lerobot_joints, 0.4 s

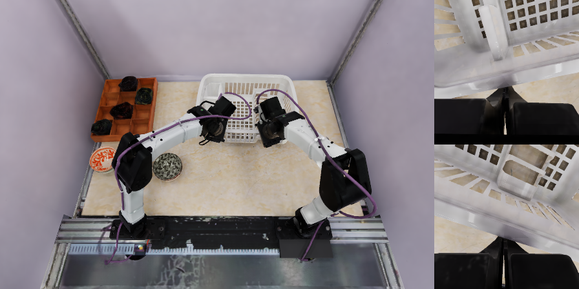R joints 21 89 64 -41 2 1, 315 -189 108, 39 12 -91, 33 -94 2, 0. L joints -45 112 93 -47 -15 -26, 333 9 120, 46 -12 -88, -28 -96 -2, 0. Camera -154 -17 947, 48 3 -87, 0 -100 -3
{"right_j1.pos": 21.4, "right_j2.pos": 88.5, "right_j3.pos": 64.4, "right_j4.pos": -40.9, "right_j5.pos": 2.5, "right_j6.pos": 1.2, "right_grip.pos": 0, "left_j1.pos": -45.1, "left_j2.pos": 111.5, "left_j3.pos": 93.5, "left_j4.pos": -46.8, "left_j5.pos": -15.2, "left_j6.pos": -25.5, "left_grip.pos": 0}

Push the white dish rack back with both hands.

{"right_j1.pos": 17.4, "right_j2.pos": 99.4, "right_j3.pos": 78.1, "right_j4.pos": -40.8, "right_j5.pos": -0.4, "right_j6.pos": -2.9, "right_grip.pos": 0, "left_j1.pos": -39.7, "left_j2.pos": 120.5, "left_j3.pos": 106.4, "left_j4.pos": -50.2, "left_j5.pos": -11.4, "left_j6.pos": -20.9, "left_grip.pos": 0}
